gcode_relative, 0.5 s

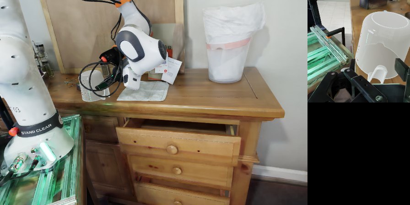R 218 208 77, -66 61 -45, 64 76 9, 70. Camera 220 -605 356, 24 86 -46, 94 -32 -11

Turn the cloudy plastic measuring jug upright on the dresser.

G91 G1 X-0.4 Y0.3 Z-1.7 A4.1 B5.0 C1.1 S70.5
